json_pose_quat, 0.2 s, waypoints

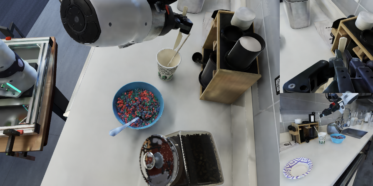R 648 -63 276, 61 56 -55, 72 -68 11, 10. Camera 512 -469 651, 2 45 -90, 100 -7 -1
{"arm": {"position": [0.648, -0.063, 0.276], "rotation": [0.142, -0.800, -0.371, -0.450], "gripper": 0.010}}

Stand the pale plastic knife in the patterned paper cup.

{"arm": {"position": [0.654, -0.060, 0.266], "rotation": [0.147, -0.809, -0.364, -0.438], "gripper": 0.000}}
